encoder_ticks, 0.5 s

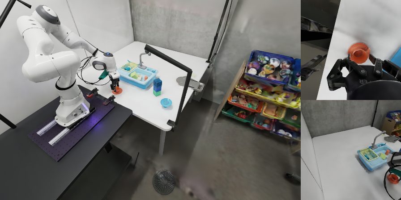R joints 72 58 -47 -139 98 141 12, 390 31 37, 0 0 -100, 94 34 0, 76. Camera -265 -733 848, 60 36 -71, 51 -86 -1
2862,2712,1509,465,3159,3650,2187,76

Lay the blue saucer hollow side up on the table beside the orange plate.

2890,2650,1450,407,3151,3659,2158,76
